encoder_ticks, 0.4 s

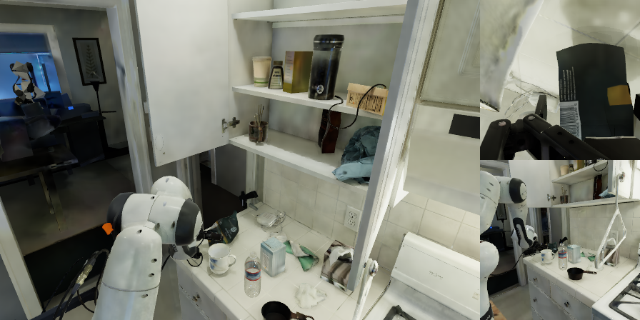R joints 25 33 12 -108 -98 139 102, 637 355 63, 78 -15 -61, -8 94 -33, 88. Camera -82 -394 895, 70 59 -39, 64 -77 0
2331,2422,2189,819,934,3632,3211,88

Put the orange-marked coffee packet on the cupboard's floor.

2329,2422,2189,819,934,3632,3206,88
